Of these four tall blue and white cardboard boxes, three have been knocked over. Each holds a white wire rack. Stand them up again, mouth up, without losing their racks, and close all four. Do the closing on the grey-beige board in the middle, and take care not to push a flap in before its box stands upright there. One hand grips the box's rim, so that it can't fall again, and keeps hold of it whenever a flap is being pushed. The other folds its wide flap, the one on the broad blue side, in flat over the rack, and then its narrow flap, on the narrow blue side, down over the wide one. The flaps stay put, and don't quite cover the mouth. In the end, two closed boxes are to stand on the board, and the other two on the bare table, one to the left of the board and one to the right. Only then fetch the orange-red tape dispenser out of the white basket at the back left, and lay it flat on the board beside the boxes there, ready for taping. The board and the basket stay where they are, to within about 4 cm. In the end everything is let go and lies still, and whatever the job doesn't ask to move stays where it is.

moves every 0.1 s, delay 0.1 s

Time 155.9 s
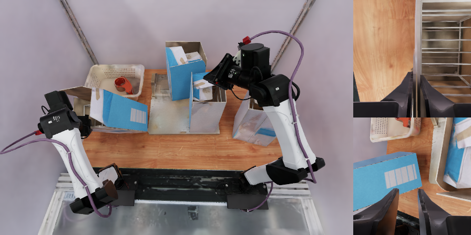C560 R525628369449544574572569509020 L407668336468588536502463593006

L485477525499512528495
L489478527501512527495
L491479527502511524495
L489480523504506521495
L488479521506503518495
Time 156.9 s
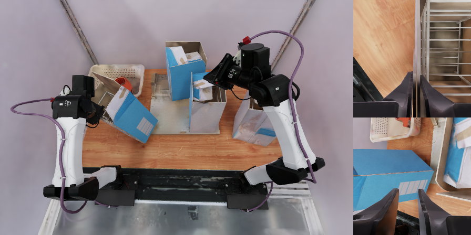C560 R525628369449544574572569509020 L414664347464583543547476585006

L488488514505499511495
L490490512504500510495
L490490511504499509495
L488489510505498509495
L487489509506496508495
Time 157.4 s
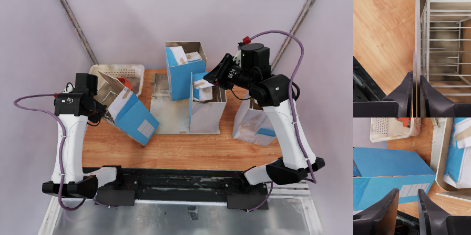C560 R525628369449544574572569509020 L416664349465583544553479582007

L487489509506495508495
L487489509506495508495
L487489509506495508495
L486490508506494508495
L486491507505494507495
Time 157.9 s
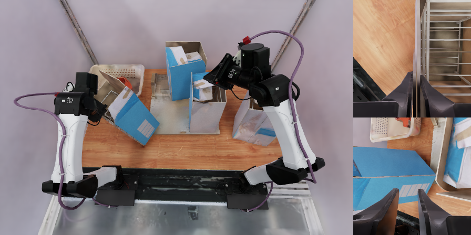C560 R525628369449544574572569509020 L416663350465582545555479581007

L487493505504494506495
L490495503503495505495
L492497501502496504495
L495499500500498502495
L498501499
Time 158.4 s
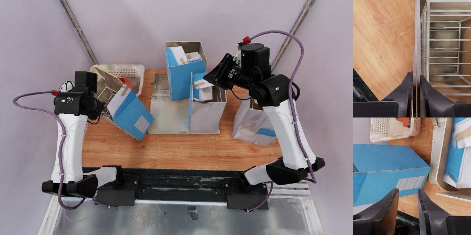C560 R525628369449544574572569509020 L413661351459578547552479582007

hold
hold
hold
hold
hold
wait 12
